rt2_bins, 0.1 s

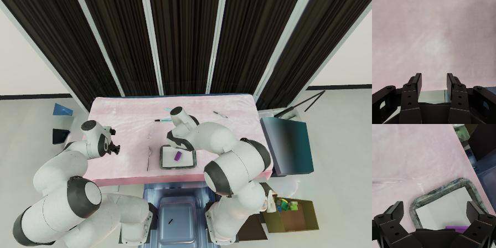R 395 -88 158, -13 -28 -95, -92 40 1, 85. L 338 410 171, 0 0 -100, -3 -100 0, 36. Camera -106 -43 1213, 53 0 -85, -1 -100 0

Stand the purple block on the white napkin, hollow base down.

0 128 117 134 138 123 128 0 128 128 128 128 128 128 148
